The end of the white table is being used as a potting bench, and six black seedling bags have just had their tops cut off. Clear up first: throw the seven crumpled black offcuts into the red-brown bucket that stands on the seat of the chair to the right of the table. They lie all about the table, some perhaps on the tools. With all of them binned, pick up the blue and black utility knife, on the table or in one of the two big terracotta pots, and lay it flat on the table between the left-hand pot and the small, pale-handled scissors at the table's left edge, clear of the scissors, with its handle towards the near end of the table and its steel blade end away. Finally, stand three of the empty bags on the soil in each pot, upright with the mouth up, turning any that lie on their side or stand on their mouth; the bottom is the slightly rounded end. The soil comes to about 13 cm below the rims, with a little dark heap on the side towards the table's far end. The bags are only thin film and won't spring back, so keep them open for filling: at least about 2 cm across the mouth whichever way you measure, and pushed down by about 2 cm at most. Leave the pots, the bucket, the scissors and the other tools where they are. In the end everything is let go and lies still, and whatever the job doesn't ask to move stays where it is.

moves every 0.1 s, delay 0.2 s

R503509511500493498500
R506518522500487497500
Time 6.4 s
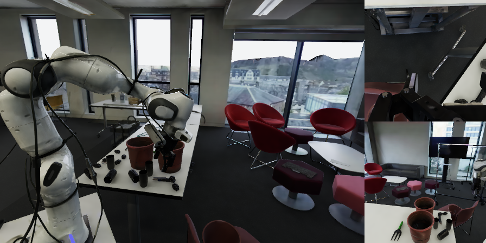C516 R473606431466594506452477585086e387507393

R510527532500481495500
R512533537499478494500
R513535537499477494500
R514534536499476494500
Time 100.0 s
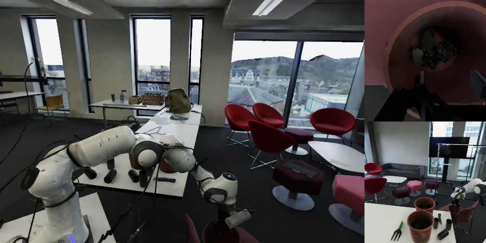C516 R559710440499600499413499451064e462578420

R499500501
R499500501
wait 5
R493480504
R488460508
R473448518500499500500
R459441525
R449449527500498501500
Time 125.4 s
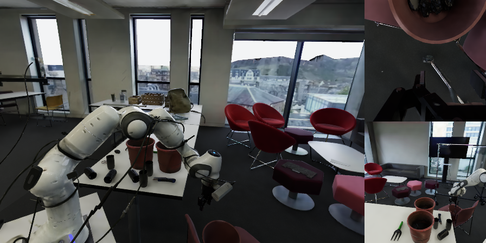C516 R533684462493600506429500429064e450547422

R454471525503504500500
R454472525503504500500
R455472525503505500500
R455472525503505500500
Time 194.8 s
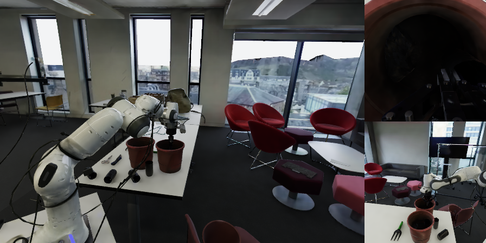C516 R481642552498600497503497400006e439550444

R499511499502502498494
R499509499502503498494
R500506500502503498494
R500504500503503498494
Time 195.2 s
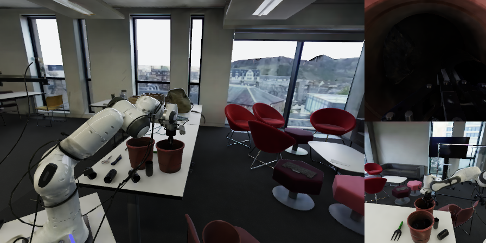C516 R480644551498600497503497400006e439551444

R500503500503503498514
R500504500503503498513
R500504499502502498513
R499502498
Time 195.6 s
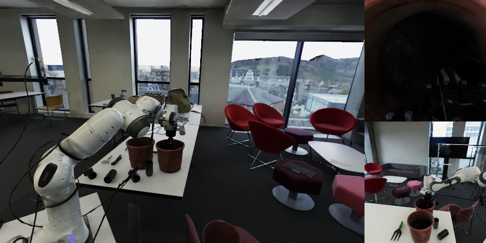C516 R480645552499600497502497400015e439551444

hold
hold
hold
R499499499
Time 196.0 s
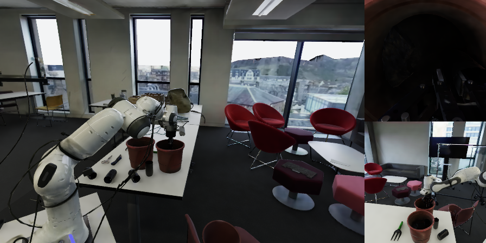C516 R480646552499600498502498400019e440551443

R498498498
R498497498
R498497499
R499498499
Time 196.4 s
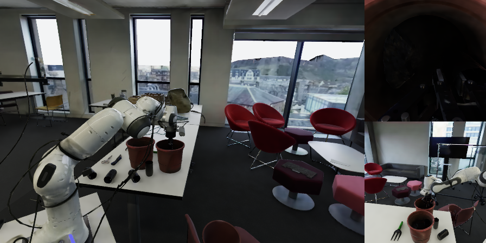C516 R480646552500600499501499400019e440550443

hold
hold
hold
hold
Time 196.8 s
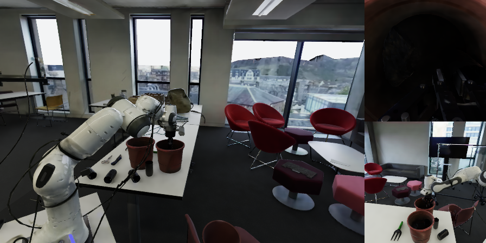C516 R480645551500600498501498400019e440549442

R498477500500502500500
R496453499500503500500
R486443493500509500500
R476442485499514501500
R466455477498519502500
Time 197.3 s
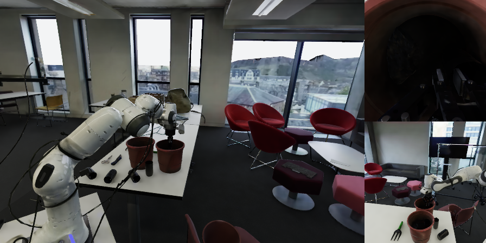C516 R480637552502600501498501400019e438546440

R460468471498522502500
R457480466497524502500
R456487465498526501500
R456494466499527500512
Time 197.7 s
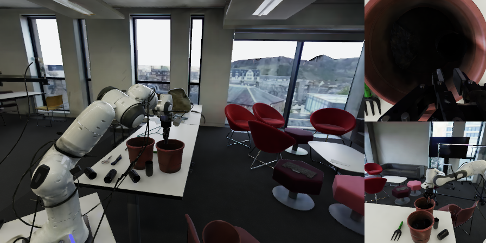C516 R470625548501600500478500402019e433535435

R456499466500528500512
R457506467500528500510
R459511468500528500500
R463520472500528500500e466476488
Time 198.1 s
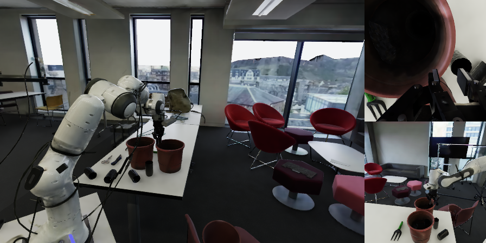C516 R457625540500600500453500412031e425526429

R467526476500528500500e471482493
R473532481500526500500
R478535485500525500500
R486524492501517500500
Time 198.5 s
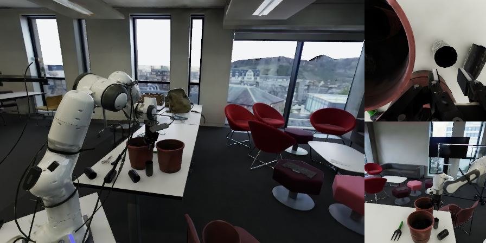C516 R445635532500600499429499430031e419521427

R491522496501514500500
R494520499501511500500
R495520501500510500500
R496519502500508500500
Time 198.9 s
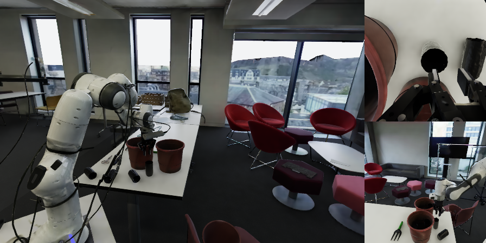C516 R441642529499600499420499440031e417520427

R497518504500507499500
R498516506501506500500
R499514507501505500500
R500512507
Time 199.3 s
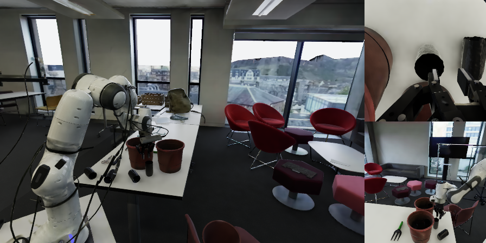C516 R439648528499600499415499447031e418521428

R502511507
R502511508
R502512508
R502509508
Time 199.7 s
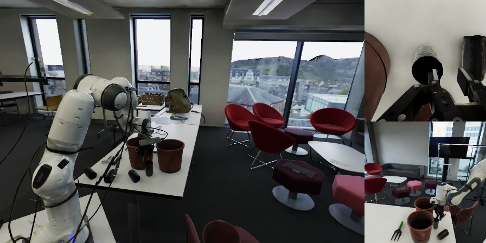C516 R439651528499600499414499449031e418522429

R502507508
R503504508
R503502508
R503502508
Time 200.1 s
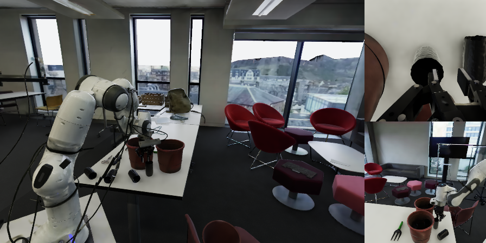C516 R439653528499600499414498449031e419523430

R503502508
R502501508
R502500507
R502500505
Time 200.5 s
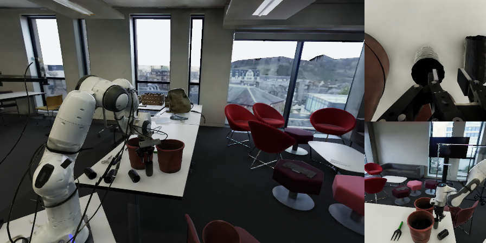C516 R439653528499600499414499449031e419523430

R502500503
hold
hold
hold
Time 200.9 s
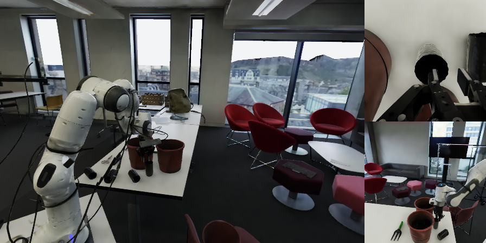C516 R439653530499600500414499449031e420524431

R499499498
R499499498
R499499498
R499499498
R499499498
R499499498
R500499498
hold
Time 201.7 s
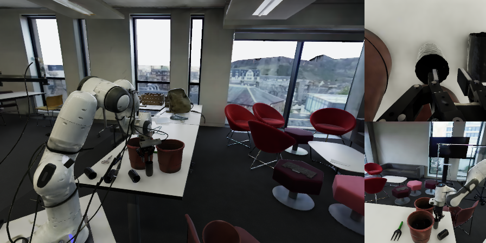C516 R439653530499600500414499449031e420524431

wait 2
R500503500
R501507501
R501512501
R500517501
R500521501
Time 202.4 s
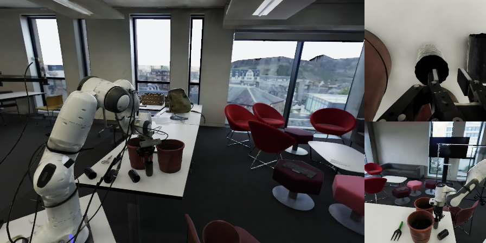C516 R439654529499600499414499449031e420524432

R499524501
R499523503
R499522505
R500518505
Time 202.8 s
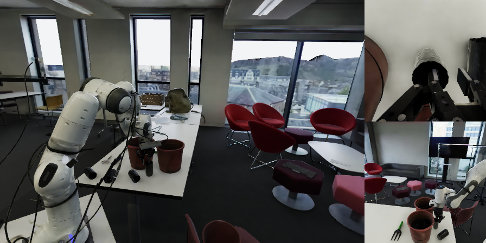C516 R439658528499600497414498449031e422526433

R500515506
R500509506503501500469
R500504507503501500469
R500502507503501500472
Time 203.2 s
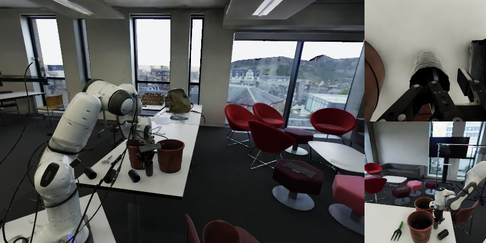C516 R439662528499600497414498449028e423527434

R500501506503500500482
R500502506503500500492
R500501505502500500495
R501477505502501500495
